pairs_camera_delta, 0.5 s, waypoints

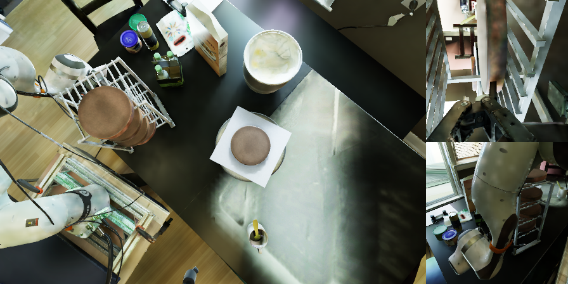R -370 -153 924, 80 60 8, -11 1 99, 62. Camera 968, -4 -11 -99

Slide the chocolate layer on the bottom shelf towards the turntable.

position x=+6 y=+11 z=-5 rotation rx=+1.2 ry=-0.8 rz=+0.0 grip=+1
